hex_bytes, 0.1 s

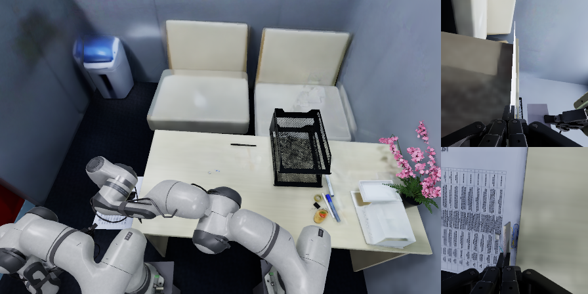R -416 1186 464, 6 100 0, 100 -6 2, 3. L -596 1324 388, 62 -12 78, -21 -98 1, 2. Camera 1271, 1 84 54, 100 -2 0

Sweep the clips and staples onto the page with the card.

8028017F7800800800FFF800800800800800800FFD
